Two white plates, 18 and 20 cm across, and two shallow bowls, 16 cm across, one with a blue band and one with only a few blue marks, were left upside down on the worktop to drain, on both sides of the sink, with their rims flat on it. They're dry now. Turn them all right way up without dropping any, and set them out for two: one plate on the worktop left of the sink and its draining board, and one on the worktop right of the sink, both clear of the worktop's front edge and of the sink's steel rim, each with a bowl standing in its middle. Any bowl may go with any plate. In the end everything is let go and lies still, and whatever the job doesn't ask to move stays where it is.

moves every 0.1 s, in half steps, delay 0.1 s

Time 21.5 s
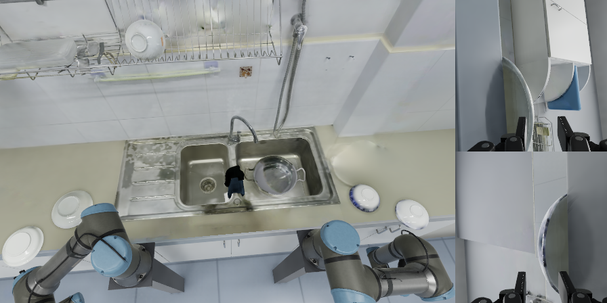C558 R729823333501424564497564576035 L258824291473425560520434427034

R513500508513502494500 L521498520499496516500
R504502503 L511502510501498506500
R498504500 L504504501
L504502501
L504502501
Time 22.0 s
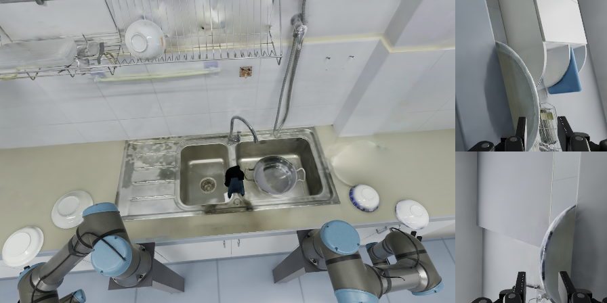C558 R731823334500420560499560580035 L260823293478423560526436428034

L504502501
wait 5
R501488508 L496488510
R501474518 L493476519
R501458531 L487460532
R502450535 L484454536
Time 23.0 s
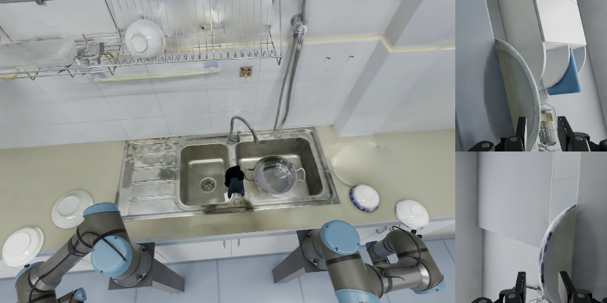C558 R731820336500420560499560580035 L261821296477423560526436427034

R501458529 L487460530
R503468521 L490470521
R500482510500500498466 L494484511498500502466
R501488504500500498466 L495490507498500502466
R502494500500500498468 L497496504498500502467
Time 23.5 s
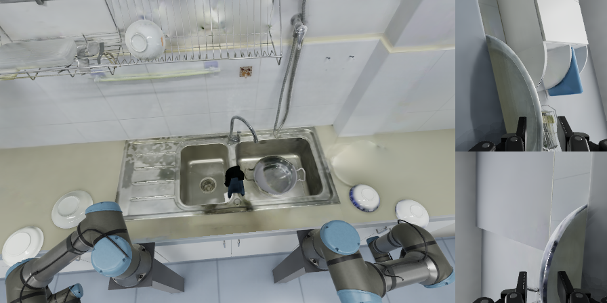C558 R731814341500420560499560580016 L259815301477423560526436428017

R502496500500500500485 L498496502500500500483
R502498500498500500495 L498496502
R500498500498500500495 L496496501
R500500500500500500495 L498496500
hold
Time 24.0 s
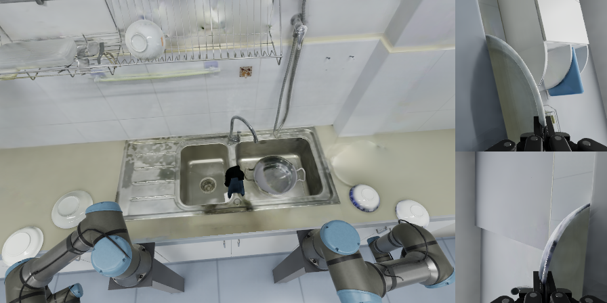C558 R731813341500420560499560580006 L258814301477423560526436428004

hold
hold
hold
R498484502498500500495 L498484500
R498468502 L498468502498500500496
R485432504487504496495 L484440510487496496496
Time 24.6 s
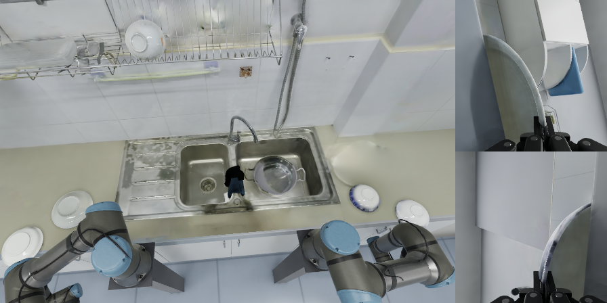C558 R730812342500420560499560580005 L258812301477423560526436428005

R475408504477506494496 L473424518475494490496
R449380516459508489496 L451398536459490481496
R433372525453508488496 L440384553449488477496
R417376535450508486496 L431380574436488473496
R414388538454506486496 L431388584430490472496
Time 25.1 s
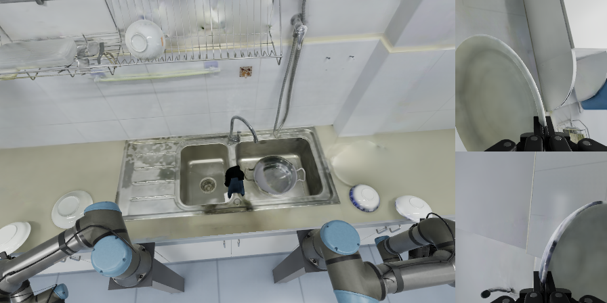C558 R720790345499439579506579561005 L249792309465446577521416451005

R398402550454500484496 L439408595424494469496
R387408556452496482496 L449422597424498469496
R371426566453490478496 L460438595420502470496
R367438567456484474496 L466444592418506470496
R359456566460476471496 L480456586414512471496
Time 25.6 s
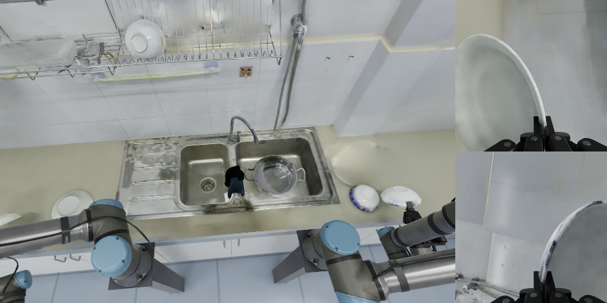C558 R694770358491474596518595527005 L236772330457510590498401510005

R356464563463472469496 L487466579416514472496
R350480560465466466496 L494486570417516476496
R346488557467460464496 L495500564420518479496
R344498549470452459496 L496522562418518478496
R342502545475446455496 L496532562416520480496
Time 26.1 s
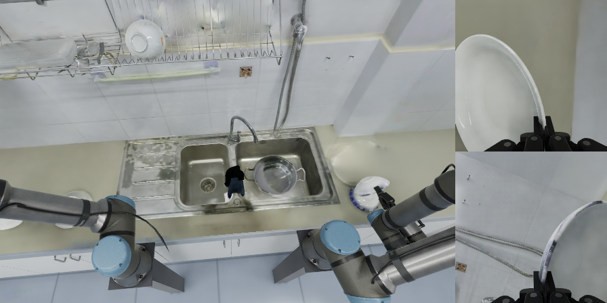C558 R660765372464509593539592506005 L234769347475572565484431571005

R342510536480438452496 L498546560418520482496
R342514532484434451496 L501554555419520485496
R350514522490430452496 L506570552417520486496
R359518517493432454496 L506576552415522488496
R365516510500428453496 L506586552412522491496
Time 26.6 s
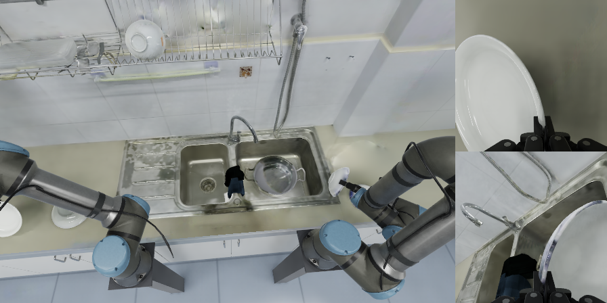C558 R624768379433542562565573521005 L234780360493600507493492599005

R363518506504426452496 L504592551414524494496
R368516502510422453496 L505590545421522497496
R370516501514422456496 L504584537433522499496
R372514499521420459496 L504566525451516500496
R373514497525420462496 L503552517465512500496
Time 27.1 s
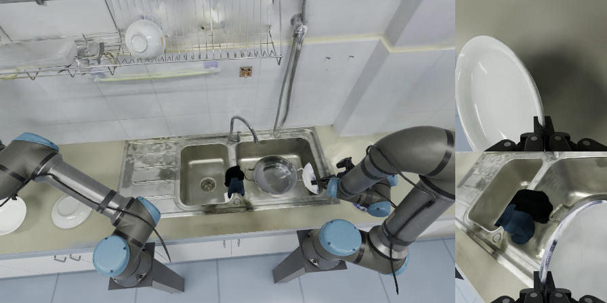C558 R593772380429567521561546564005 L235799370492586449511552585005

R375514495530420466496 L501526508484506501496
R375512495532420469496 L501512504494502501496
R373510493537420474496
R373508493540420478496
R373506493543422485496
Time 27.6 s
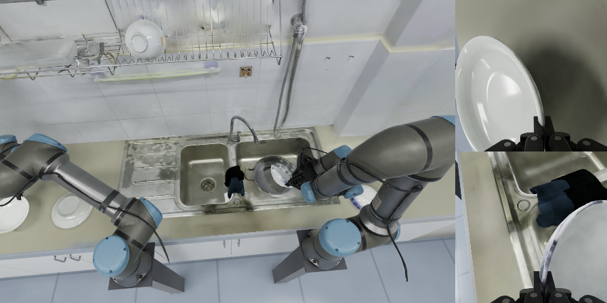C558 R561776379445583497509510599005 L235803372490580440513560579005

R373506495545422487496
R368504498548422492496
R366502500550422494496
R368500500549426498496
R370498503547430500496
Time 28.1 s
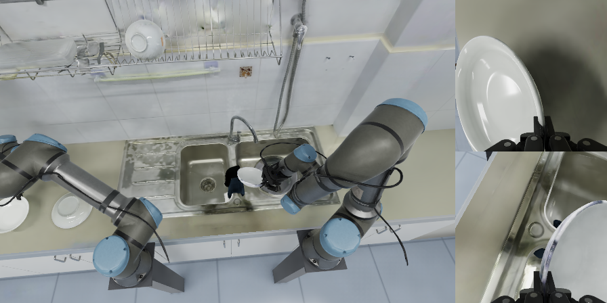C558 R534777378453588498454478586005 L235803372490580440513560579005

R363498506548430504496
R355498508552428507496
R361498509551434509496
R370498511547442508496
R405496510534458506496
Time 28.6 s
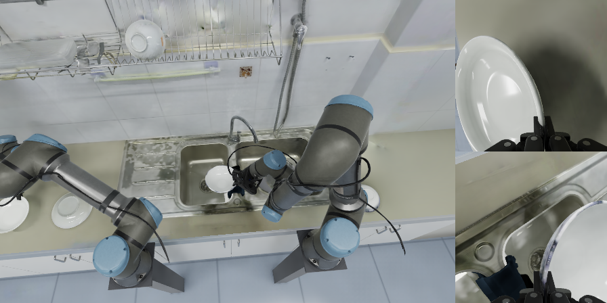C558 R500777380448585507419449530005 L235804372490580440513561578005

R432498509524470504496
R471498505510488502496
R486498502504496503496
hold
R496496499
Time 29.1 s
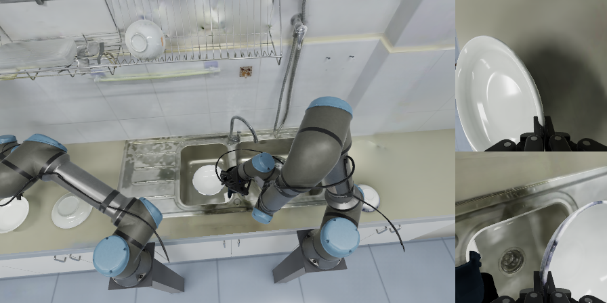C558 R492777381446584509418445514005 L235804372490580440513561578005

hold
hold
L502512498498502498496
L504524499
L506536499498504498496
L506538501498504498496
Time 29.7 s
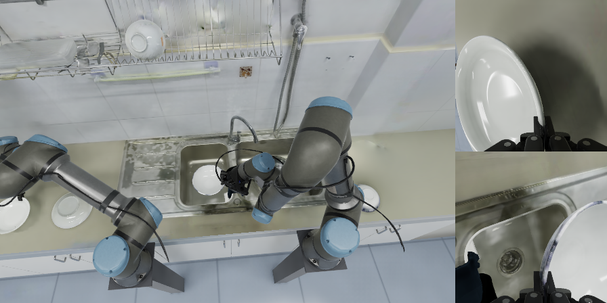C558 R492777381446584509418445515005 L235806372490579440514561578005

L504532501
L502526500
L500512500500502500518
L500506500500502500518
L500502500500500500518
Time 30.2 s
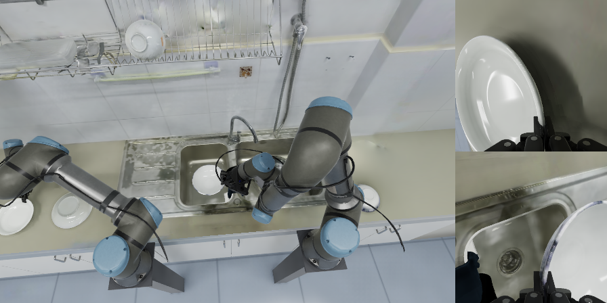C558 R491777381446583509418445515005 L236812372490579439517561577010

L500500500502500500506
hold
hold
L498496500
L498496500
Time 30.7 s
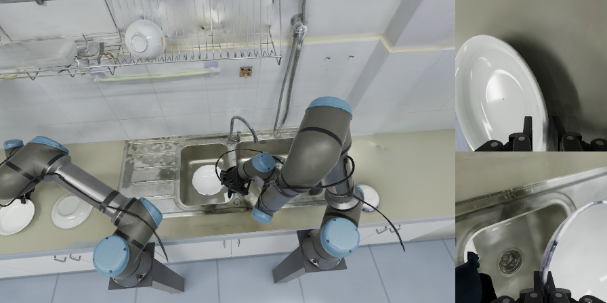C558 R491777381446583509418445515005 L236813372490579440517561577022

hold
hold
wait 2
L502486511
L504472523
L514454537500498500512
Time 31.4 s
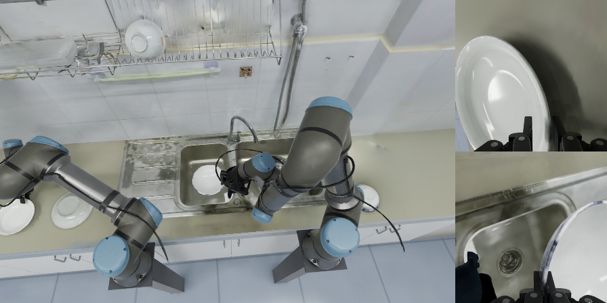C558 R491777381446583509418445515005 L236810373490579440517561578022

L522450540500496500512
L559452534502488500512
L593460528504480501500
L632464522504472503500
L647466520504470503500
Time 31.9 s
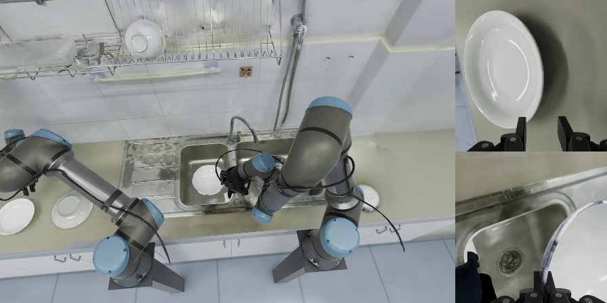C558 R491777381446583509418445515005 L249801380495580440509560580035

L653468517504468503500
L648470515504468501500
L650472513502468500500
L656472512502468502500
L662474513502466502500
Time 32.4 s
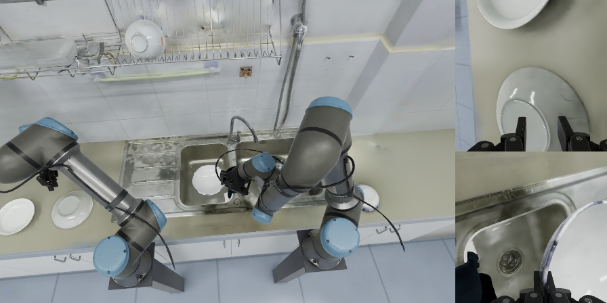C558 R491777381446583509418445515005 L283794383509582443488558581035

L662476511502464502500
L657478510502466502500
L651478509500468502500
L650476511500468502500
L656476512500466500500
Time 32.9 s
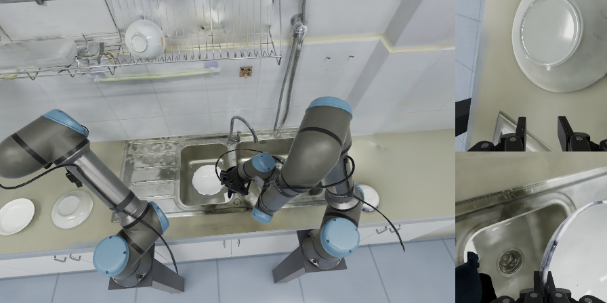C558 R491777381446583509418445515005 L319788385523582448465557575035

L662474511502466500500
L662474511502466500500
L655474510502468502500
L649474509500468502500
L651474509500468500500
